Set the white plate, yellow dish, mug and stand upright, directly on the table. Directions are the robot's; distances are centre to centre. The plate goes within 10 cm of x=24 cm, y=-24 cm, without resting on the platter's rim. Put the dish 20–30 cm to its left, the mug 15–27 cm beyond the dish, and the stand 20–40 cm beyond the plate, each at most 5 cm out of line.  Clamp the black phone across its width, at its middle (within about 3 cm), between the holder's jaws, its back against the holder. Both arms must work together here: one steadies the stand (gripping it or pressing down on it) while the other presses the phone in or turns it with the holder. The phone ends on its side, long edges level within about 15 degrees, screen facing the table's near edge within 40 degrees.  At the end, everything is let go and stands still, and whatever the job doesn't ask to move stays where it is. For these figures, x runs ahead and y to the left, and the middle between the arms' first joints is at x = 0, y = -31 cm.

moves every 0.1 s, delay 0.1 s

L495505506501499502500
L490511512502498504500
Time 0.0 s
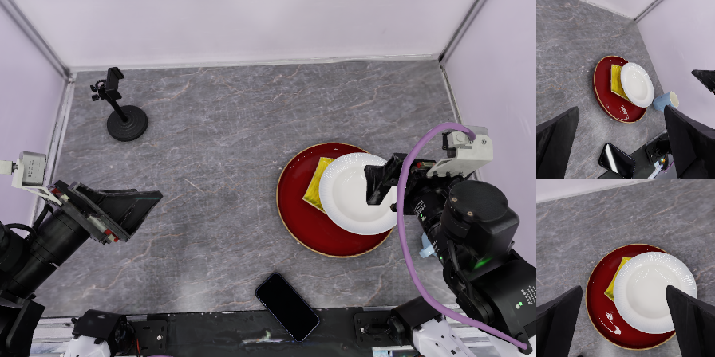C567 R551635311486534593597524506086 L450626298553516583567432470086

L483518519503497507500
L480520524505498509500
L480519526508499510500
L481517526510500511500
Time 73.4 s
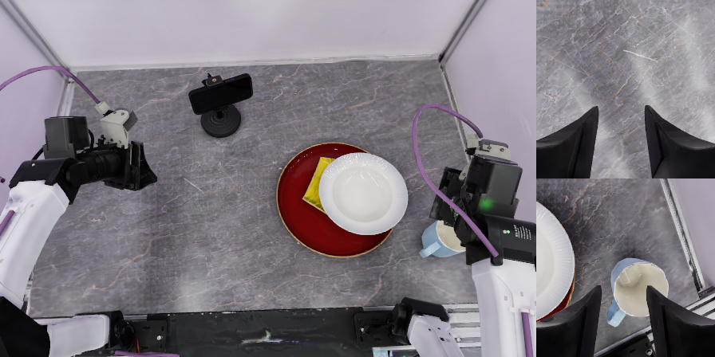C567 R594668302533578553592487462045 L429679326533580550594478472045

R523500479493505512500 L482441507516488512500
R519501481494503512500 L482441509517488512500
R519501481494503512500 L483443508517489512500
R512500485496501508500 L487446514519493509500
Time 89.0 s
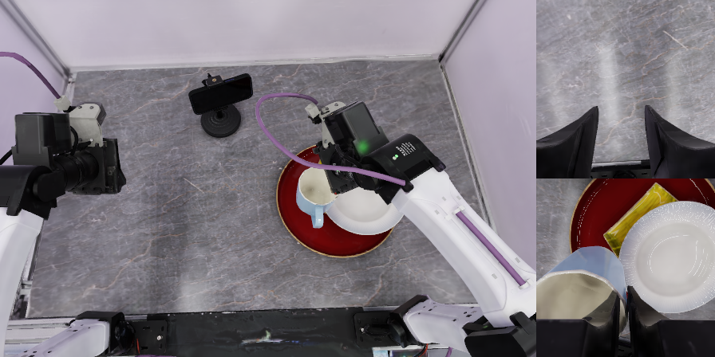C567 R527665318479588543591501542007 L420660318501583556600500497045

R459512508497489497493
R459513507497488497493
R459513507497487497493
R460514507497487497493
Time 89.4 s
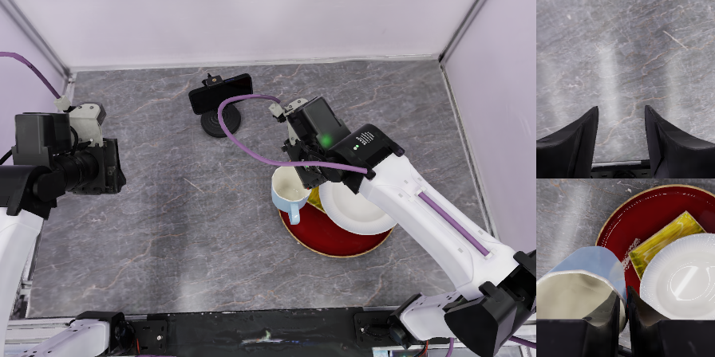C567 R514666321474588541585501552007 L420660318501583556600500497045

R460514506497486496493
R459514505497485497493
R458515504497485497493
R458515503497484497493
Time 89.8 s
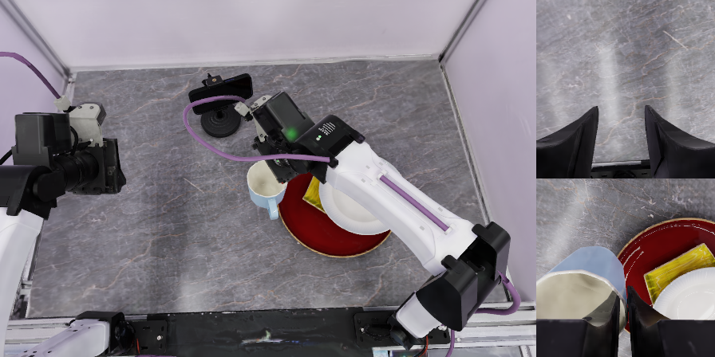C567 R500668325470587538578500562007 L420660318501583556600500497045

R458515503497484497493
R459516502496484497493
R460517501496484496493
R463524498495485495493
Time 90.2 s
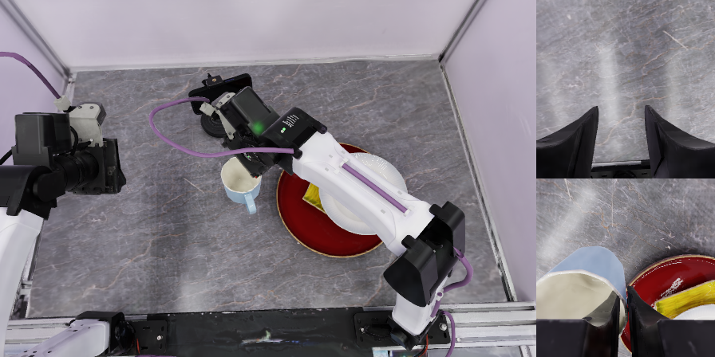C567 R485669329464586536570499572007 L420660318501583556600500497045

R467531496494485494493
R479540491493488494493
R490543490493491494493
R497541489494493495493
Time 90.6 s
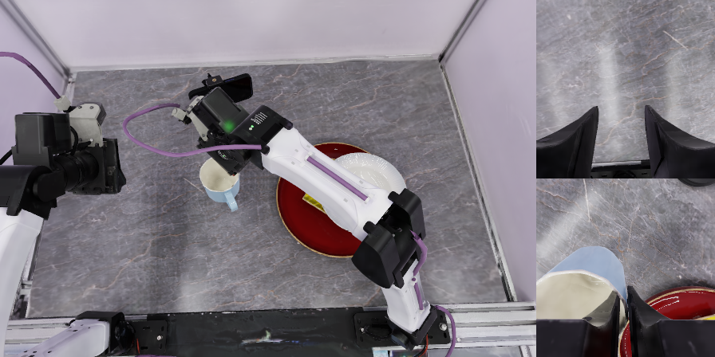C567 R476675330462587532562499578007 L420660318501583556600500497045

R499533490496495496493
R500534490495495496493
R501532490495496496493
R502532489495496496493
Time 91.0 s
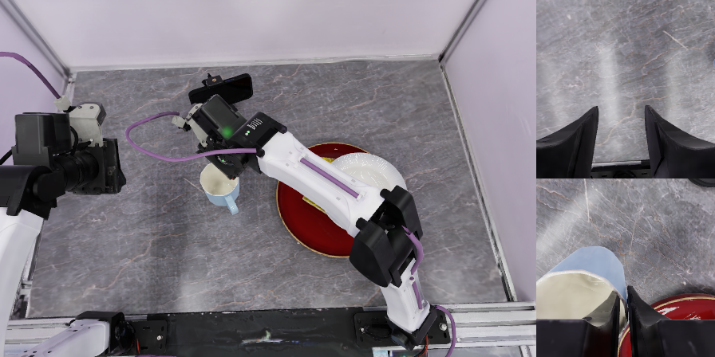C567 R475679331461587531561499579007 L420660318501583556600500497045

R503533488495496496493
R503532488495496495493
R503529488495497496493
R502527489495497496493
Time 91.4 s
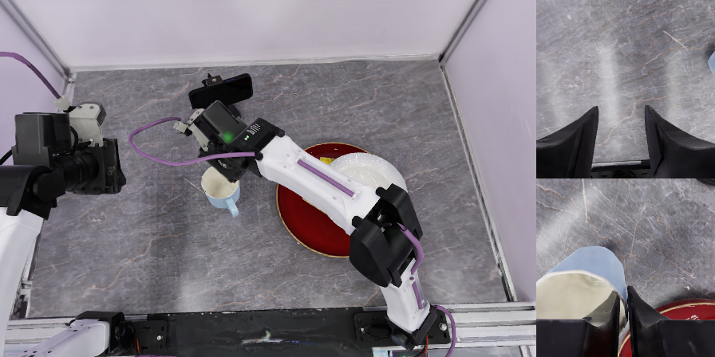C567 R475683331461587531561499580007 L420660318501583556600500497045

R503528488495497496493
R504526487494497495493
R504525487494497495493
R505522487494497495493
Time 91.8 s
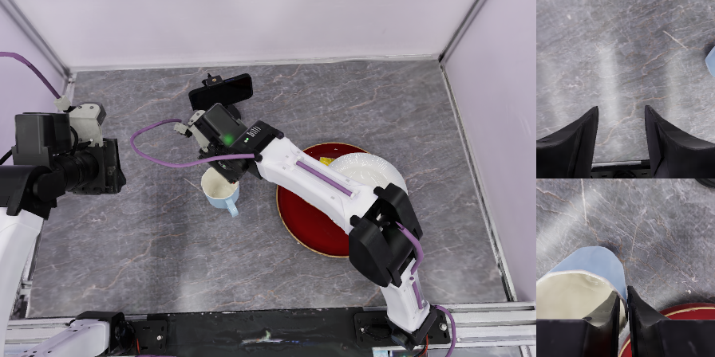C567 R475685331461586532561499580007 L420660318501583556600500497045

R505522487494497495493
R505523487494497495493
R505522487494497495493
R505521487495497495493
R503516490496498496493
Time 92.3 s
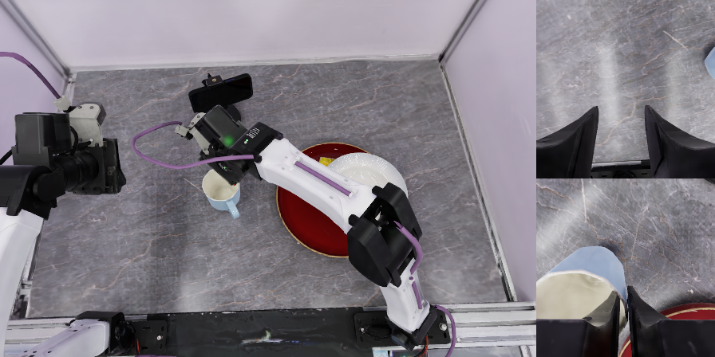C567 R475688329462588529560499580007 L420660318501583556600500497045

R502508493497498498493
R501501497
R502500499
R503499499
